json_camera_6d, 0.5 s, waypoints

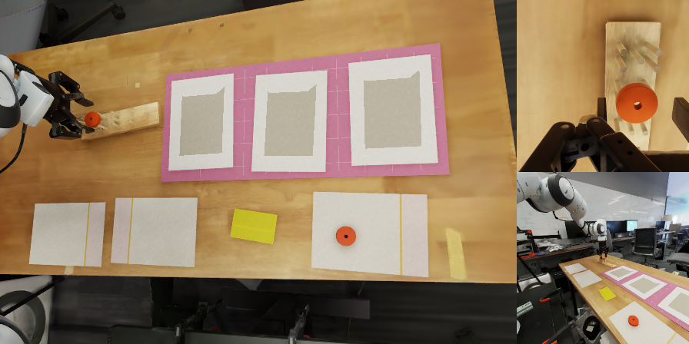R -389 -126 797, 26 14 95, -12 -98 18, 57. Camera 706, -26 -15 -95
{"arm": {"position": [-0.389, -0.126, 0.797], "rotation": [-0.957, 0.165, 0.240, -0.122, -0.976, 0.181], "gripper": 0.057}}

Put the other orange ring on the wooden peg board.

{"arm": {"position": [-0.295, -0.084, 0.726], "rotation": [-0.956, 0.166, 0.243, -0.123, -0.975, 0.183], "gripper": 0.056}}
